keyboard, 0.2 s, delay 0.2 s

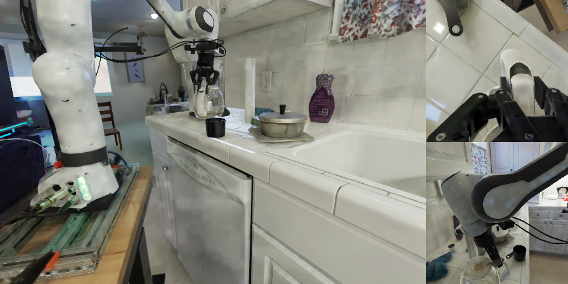R -46 46 951, -12 95 -29, -95 -3 31, 29. Camera 198, -1 28 96, 100 3 0

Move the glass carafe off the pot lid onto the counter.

> x29
